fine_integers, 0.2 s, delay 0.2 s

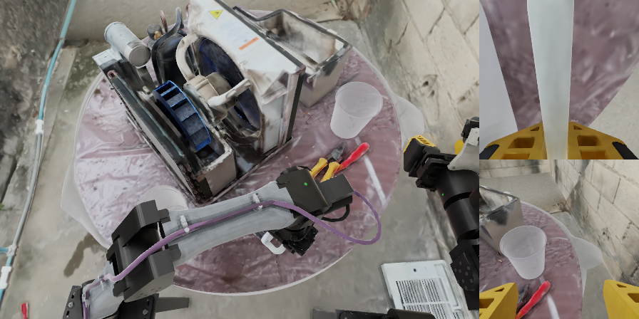R 317 -329 283, 94 -10 -33, -10 -99 0, 59. L 171 -92 69, -15 -4 -99, -62 -77 13, 9. Camera 49 -21 736, 43 8 -90, 8 -100 -5
31685,-32892,28254,25064,-1226,17875,5856,17110,-9162,6909,28675,-10233,-1885,873

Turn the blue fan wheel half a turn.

31687,-32892,28298,25062,-1230,17875,5850,15870,-7725,4302,29327,-10325,-3240,0
